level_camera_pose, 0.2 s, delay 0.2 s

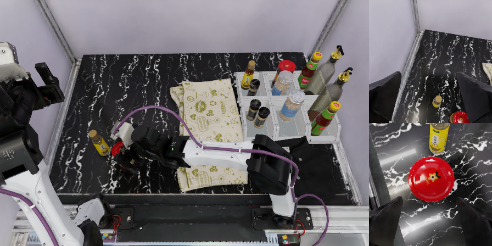R -204 817 364, -79 54 30, 35 0 94, 83. L -372 491 409, -21 20 96, 98 -1 21, 86. Camera 953, -2 86 51, 100 2 0
R449704341421554530535500594083 L407623352479520596598499521086

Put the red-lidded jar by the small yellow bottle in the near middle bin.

R441710344419551530534500594084 L407623352480520596598499521086
